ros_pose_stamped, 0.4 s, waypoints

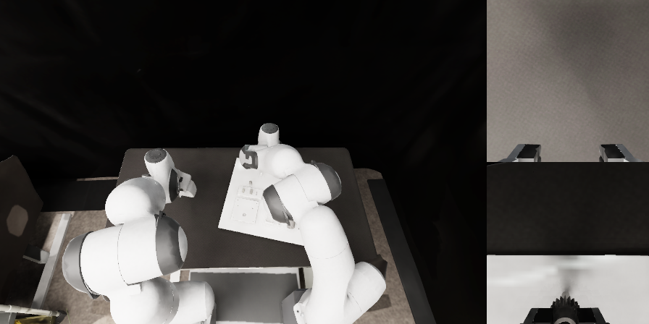R 632 -92 51, 0 -1 -100, -24 -97 1, 15. L 423 311 181, 0 0 -100, -24 -97 0, 39. Camera -81 49 1200, 54 -2 -84, -3 -100 1
right_pose: {position: {x: 0.6319, y: -0.0918, z: 0.0512}, orientation: {x: 0.993, y: -0.120, z: -0.001, w: 0.004}}
right_gripper: {position: 0.0149}
left_pose: {position: {x: 0.4233, y: 0.3108, z: 0.1806}, orientation: {x: -0.992, y: 0.123, z: -0.002, w: 0.001}}
left_gripper: {position: 0.0390}

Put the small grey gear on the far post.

right_pose: {position: {x: 0.6321, y: -0.0913, z: 0.0495}, orientation: {x: 0.992, y: -0.126, z: 0.002, w: -0.003}}
right_gripper: {position: 0.0000}
left_pose: {position: {x: 0.4238, y: 0.3106, z: 0.1801}, orientation: {x: -0.993, y: 0.119, z: 0.000, w: 0.000}}
left_gripper: {position: 0.0397}
